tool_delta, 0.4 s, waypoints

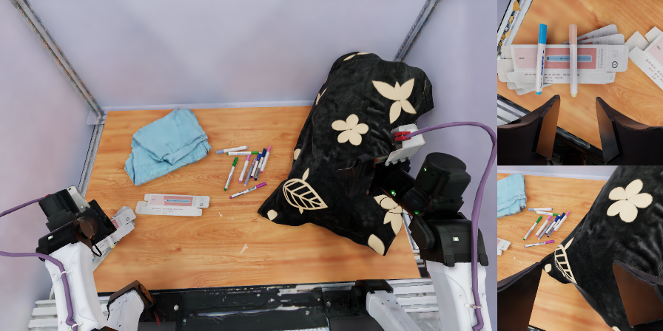R 266 569 314, -34 39 86, 94 13 31, 88. L -410 777 214, -31 86 41, 79 -1 61, 49. Camera 902, 1 87 49, 100 -1 0

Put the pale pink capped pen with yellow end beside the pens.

R500500500 L492496515503496498501
